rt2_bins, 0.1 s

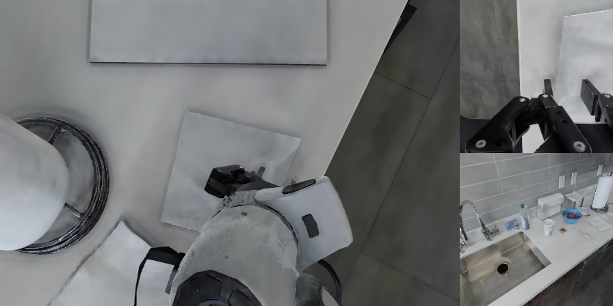R 684 473 18, 43 3 -90, -8 100 -1, 37. Camera 575 477 750, 16 8 -98, 49 -87 0

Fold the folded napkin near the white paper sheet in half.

0 128 128 128 128 128 128 147
